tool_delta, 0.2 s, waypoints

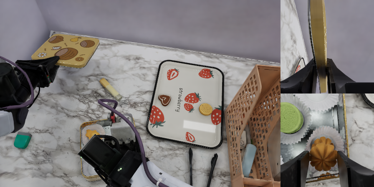R -40 683 210, 3 76 65, 99 -9 6, 44. L -278 562 483, 17 20 96, 2 -98 20, 12. Camera 752, 0 84 54, 100 0 0

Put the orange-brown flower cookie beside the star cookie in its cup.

R492499509499498499505 L501500500500499500488
